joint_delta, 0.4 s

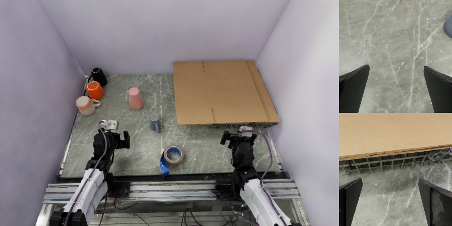R joints 12 28 0 19 20 0, 263 -308 113, 98 -14 -14, -13 -99 5, 92. L joints -1 35 6 6 5 1, 255 279 75, 91 -12 -40, -12 -99 3, 91. Camera -178 9 956, 55 2 -83, 3 -100 0

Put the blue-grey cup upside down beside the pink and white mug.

L306699699375269331500
